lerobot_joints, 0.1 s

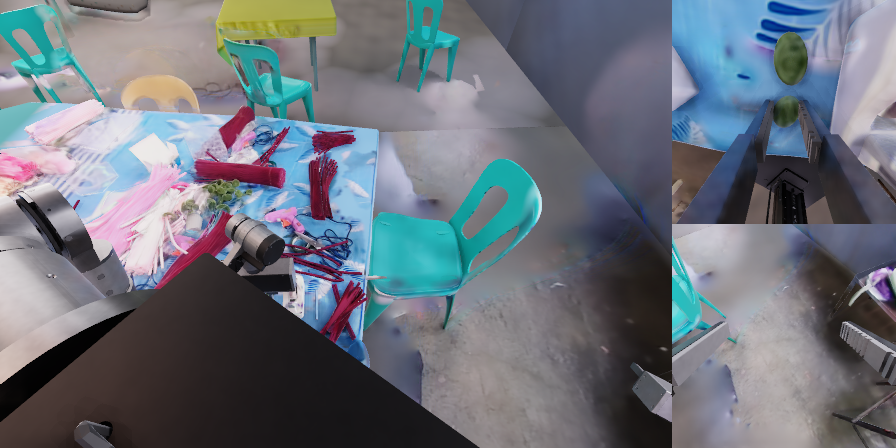R joints 113 -77 -87 -77 16 54 -8, 651 -393 70, 73 0 -68, 0 -100 0, 92. L joints -77 -98 99 -125 12 112 -41, 333 396 14, 1 2 -100, 62 -78 -1, 21. Torso joints 629. Base. Head 36 50. Camera 134 35 760, 52 38 -76, 58 -81 -1
{"right_j1.pos": 112.5, "right_j2.pos": -77.2, "right_j3.pos": -86.6, "right_j4.pos": -77.3, "right_j5.pos": 16.5, "right_j6.pos": 54.0, "right_j7.pos": -7.8, "right_grip.pos": 100, "left_j1.pos": -77.2, "left_j2.pos": -98.2, "left_j3.pos": 98.9, "left_j4.pos": -125.0, "left_j5.pos": 11.9, "left_j6.pos": 112.5, "left_j7.pos": -40.8, "left_grip.pos": 22, "t1.pos": 628.8, "forward.pos": 0.0, "left.pos": 0.0, "turn_left.pos": 0.0, "pan.pos": 35.6, "tilt.pos": 49.7}

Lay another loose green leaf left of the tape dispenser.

{"right_j1.pos": 112.5, "right_j2.pos": -77.2, "right_j3.pos": -86.6, "right_j4.pos": -77.3, "right_j5.pos": 16.5, "right_j6.pos": 54.0, "right_j7.pos": -7.8, "right_grip.pos": 100, "left_j1.pos": -77.2, "left_j2.pos": -98.2, "left_j3.pos": 98.9, "left_j4.pos": -125.0, "left_j5.pos": 11.9, "left_j6.pos": 112.5, "left_j7.pos": -40.8, "left_grip.pos": 19, "t1.pos": 628.8, "forward.pos": 0.0, "left.pos": 0.0, "turn_left.pos": 0.0, "pan.pos": 35.6, "tilt.pos": 49.7}
